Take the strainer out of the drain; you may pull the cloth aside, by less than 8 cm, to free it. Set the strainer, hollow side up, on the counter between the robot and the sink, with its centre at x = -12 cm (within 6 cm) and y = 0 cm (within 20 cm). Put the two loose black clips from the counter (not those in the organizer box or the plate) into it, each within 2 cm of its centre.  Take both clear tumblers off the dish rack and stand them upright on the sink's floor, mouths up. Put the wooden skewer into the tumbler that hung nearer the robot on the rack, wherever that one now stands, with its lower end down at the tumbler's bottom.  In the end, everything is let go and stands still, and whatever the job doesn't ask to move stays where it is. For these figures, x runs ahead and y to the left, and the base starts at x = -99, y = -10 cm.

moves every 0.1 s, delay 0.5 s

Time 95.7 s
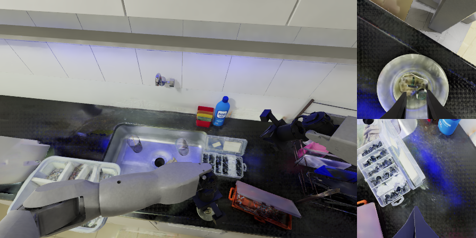C553 R582655342462587531565501576000e666578241 L528696285511595471409499459023e419626268 E500554

L466490499495471497500
L468490499495473497500
L469489500496474497500
L478494499497482498500
L486498496498489499500
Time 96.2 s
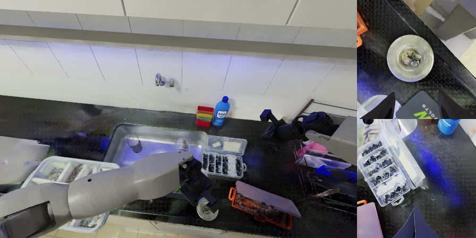C553 R582655342462587531565501576000e666578241 L519681290526593475427502432049e405622263 E500554

L494501497498495499500
hold
hold
hold
hold
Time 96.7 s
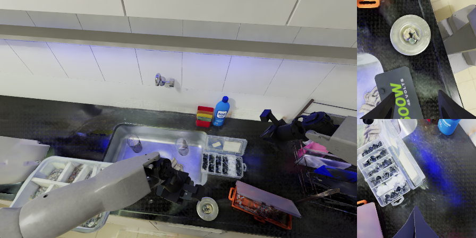C553 R582655342462587531565501576000e666578241 L505675291539591484461500408049e390618247 E500554

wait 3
R500501500500500500540
R500501500500500500540
R500501500500500500538
R500501500500500500518
R500501500500500500506
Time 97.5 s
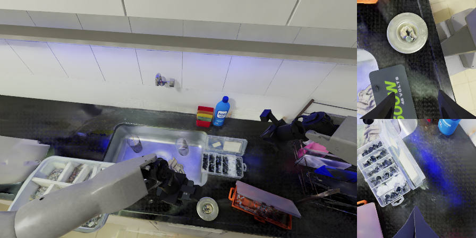C553 R582655342462587531565501576000e666578241 L504675290540590483463499407049e389618246 E500554

hold
hold
hold
hold
hold
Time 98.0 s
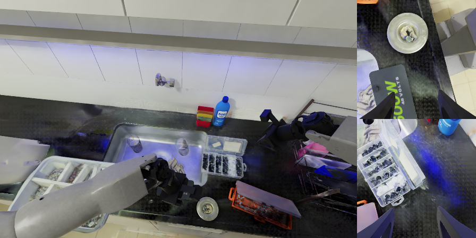C553 R582655342462587531565501576049e666578241 L504675290540590483463499407049e389618246 E500554

hold
hold
hold
hold
hold
